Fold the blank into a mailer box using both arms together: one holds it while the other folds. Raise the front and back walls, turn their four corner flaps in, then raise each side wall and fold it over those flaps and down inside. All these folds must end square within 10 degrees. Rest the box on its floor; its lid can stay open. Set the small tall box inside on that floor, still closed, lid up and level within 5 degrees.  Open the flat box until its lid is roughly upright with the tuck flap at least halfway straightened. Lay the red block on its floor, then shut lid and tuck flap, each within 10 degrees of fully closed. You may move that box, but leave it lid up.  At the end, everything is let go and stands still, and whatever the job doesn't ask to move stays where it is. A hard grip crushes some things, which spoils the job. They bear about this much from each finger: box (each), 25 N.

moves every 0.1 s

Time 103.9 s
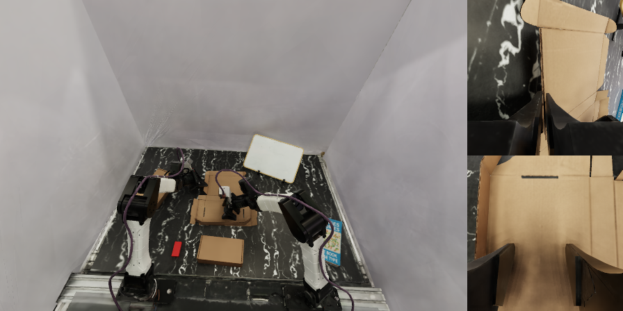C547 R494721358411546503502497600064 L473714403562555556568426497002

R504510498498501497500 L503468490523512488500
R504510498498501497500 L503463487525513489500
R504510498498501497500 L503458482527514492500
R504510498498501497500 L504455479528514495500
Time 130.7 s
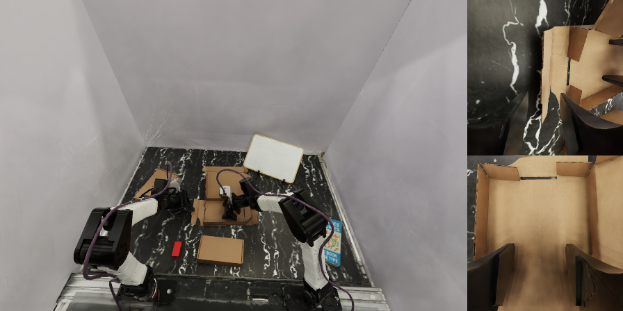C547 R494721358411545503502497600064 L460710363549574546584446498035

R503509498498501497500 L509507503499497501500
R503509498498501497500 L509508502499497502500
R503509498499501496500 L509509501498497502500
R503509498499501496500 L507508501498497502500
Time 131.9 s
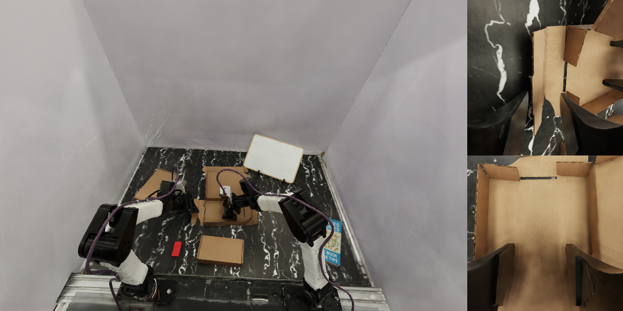C547 R494721358411545503502497600064 L465714363548575546585447499035

R503509498498501496500 L501502501
R503509498499501496500
R503509498499501497500
R503509498499501497500
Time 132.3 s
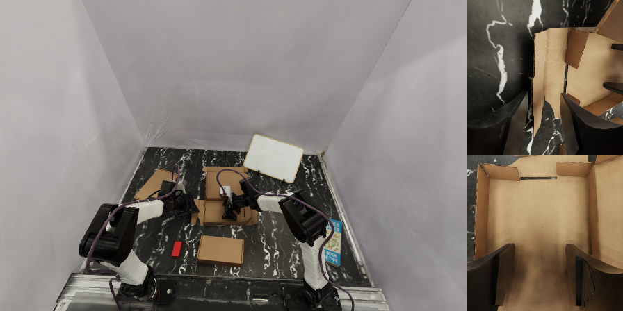C547 R494721358411545503502497600064 L465714363546575546585447501035

R503509498499501496500
R503509498499501496500
R503509498498501497500
R503509498499501497500
R503509498499501496500 L502499500500501500494
R503509498499501496500 L503498500500501499494
R503509498499501496500 L503497501501501495488
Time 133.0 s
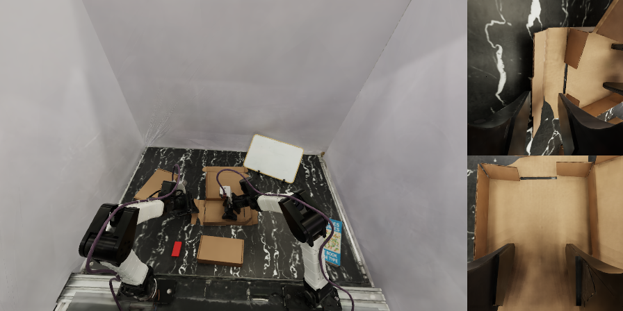C547 R494721358411545503502497600064 L465714363546575546585447501029

R503509498498501496500 L503496502502502492488
R503509498498501497500 L501497500501501486488
R503509498498501497500 L499498498500501482488
R503509498499501497500 L496496497498499483490
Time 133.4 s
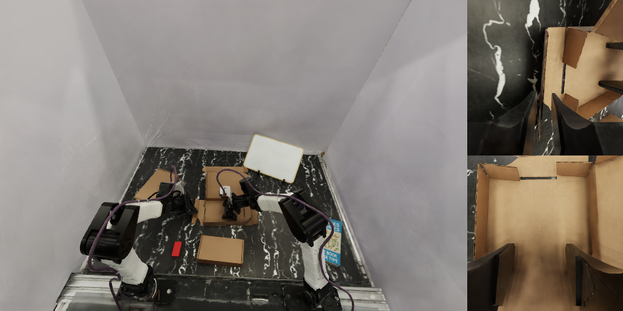C547 R494721358411545503502497600064 L464715363553571546580440501012

R503509498499501496500 L497493497498499485491
R503509498499501496500 L502486498499500494495
R503509498499501496500 L504483498499500502500
R503509498498501497500 L508480498499500511500
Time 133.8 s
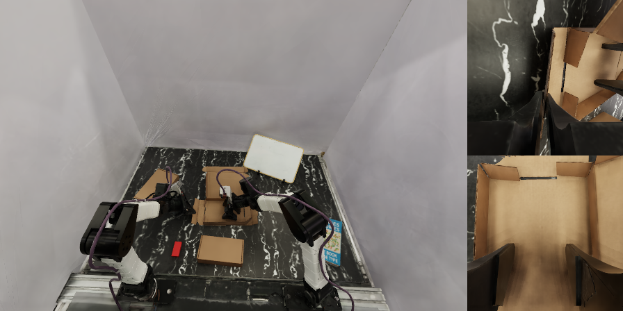C547 R494721358411545503502497600064 L463714363555570546577437504003

R503509498498501497500 L510476499499500518500
R503509498499501496500 L512477499498500523500
R503509498499501496500 L509481499498499526500
R503509498499501497500 L504487499497497528500
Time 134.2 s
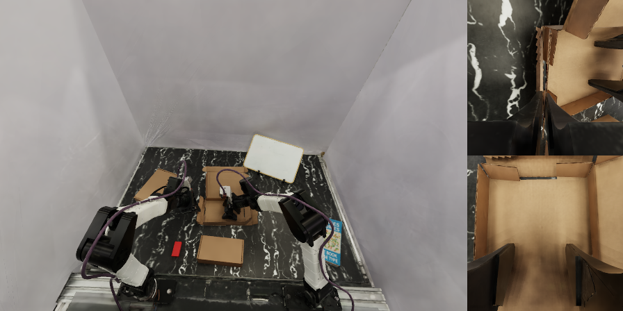C547 R494721358411545503502497600064 L470709363544577545587451499002

R503509498498501496500 L501490500498496527500
R504509498498501496500 L497492500498496521500
R503509498499501497500 L495495500498496517500
R503509498499501497500 L495498500498496515500
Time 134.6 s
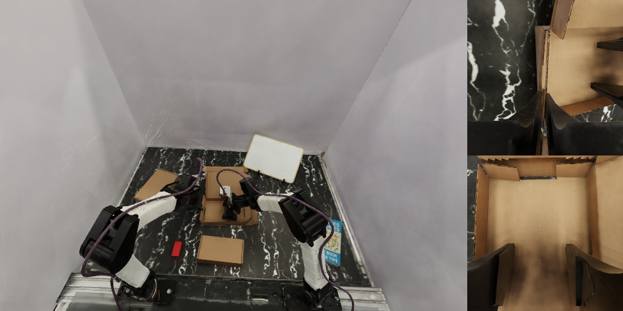C547 R494721358411545503502497600064 L474707363528584546595469498002

R503509498499501497500 L498498500498497514500
R503509498499501496500 L500497501499498513500
R503509498498501496500 L500497501499498511500
R503509498499501497500 L500496501499498510500
